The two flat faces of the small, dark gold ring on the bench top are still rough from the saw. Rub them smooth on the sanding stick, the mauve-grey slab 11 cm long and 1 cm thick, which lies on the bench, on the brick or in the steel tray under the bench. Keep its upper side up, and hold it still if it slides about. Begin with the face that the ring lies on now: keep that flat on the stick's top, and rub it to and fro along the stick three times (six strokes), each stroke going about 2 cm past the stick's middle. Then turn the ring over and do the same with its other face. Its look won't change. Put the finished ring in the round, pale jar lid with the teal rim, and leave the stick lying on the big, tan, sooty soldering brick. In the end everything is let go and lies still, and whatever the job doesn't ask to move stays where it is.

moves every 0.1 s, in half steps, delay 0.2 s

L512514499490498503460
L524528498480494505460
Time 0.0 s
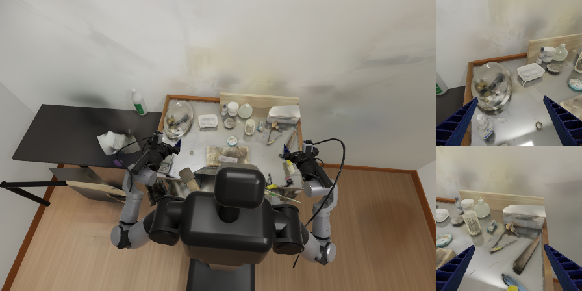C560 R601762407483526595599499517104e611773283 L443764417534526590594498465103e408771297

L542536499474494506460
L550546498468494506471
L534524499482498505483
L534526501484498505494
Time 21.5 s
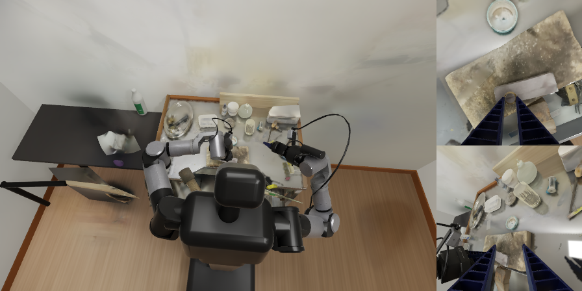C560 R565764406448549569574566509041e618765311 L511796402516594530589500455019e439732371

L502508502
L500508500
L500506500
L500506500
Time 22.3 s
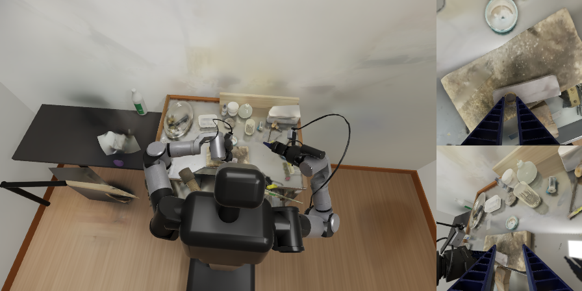C560 R565764406448549569574566509041e618765311 L512799403516594530589500455019e439733371

L498508498
L500500500
hold
L500500498
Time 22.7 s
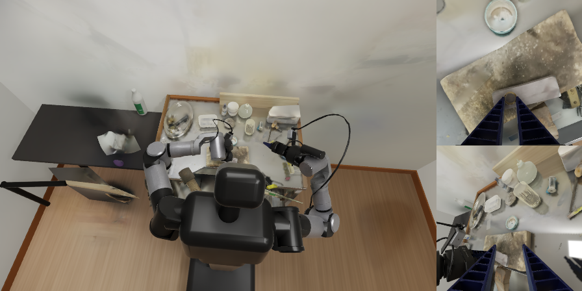C560 R565764406448550569574566509041e618765311 L512799403516594531589500455019e439734371

L498500498
hold
L499500492
L503500488
L511502489
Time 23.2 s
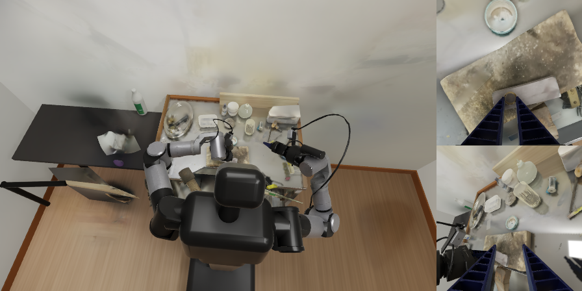C560 R565764406448550569574566509041e618765311 L512799403516594531589500455019e440734371

L520504493
L525504492
L527504492
L529508492
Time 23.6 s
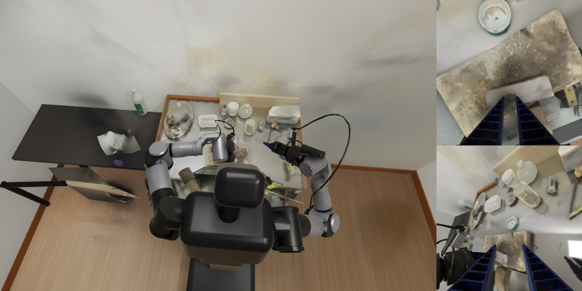C560 R565764406448550569574566509041e618765311 L515799402516594531589500455019e442734371

L527508492
L523506490
L521510490
L515506491
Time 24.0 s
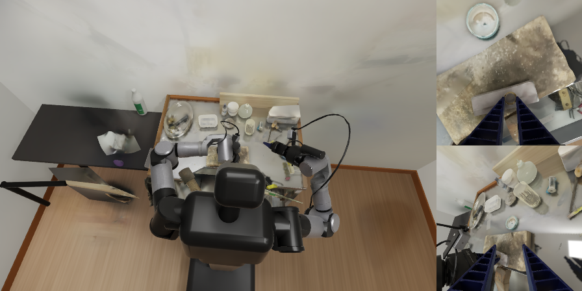C560 R565764406448550569574566509041e618765311 L521799401516594531589500455019e447734372

L507504489
L499504492
L494502494
L484502497
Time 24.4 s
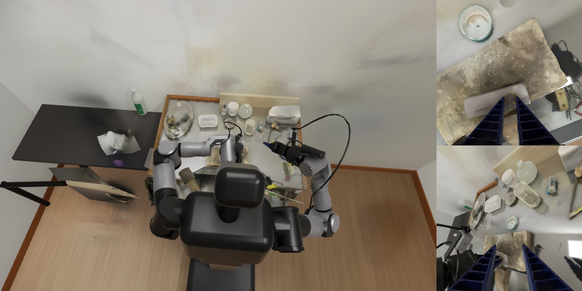C560 R565764406448550569574566509041e618765311 L524799400516594531589500455019e450735373

L478502500
L472504504
L470504504
L468508506
